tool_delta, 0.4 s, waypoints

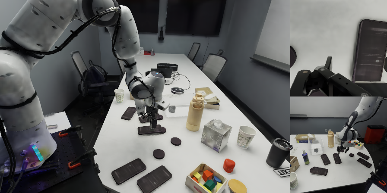R 46 566 781, -6 99 12, -21 -13 97, 88. Camera 653, 1 43 90, 100 -3 0

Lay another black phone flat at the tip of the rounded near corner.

R473543520497503512501
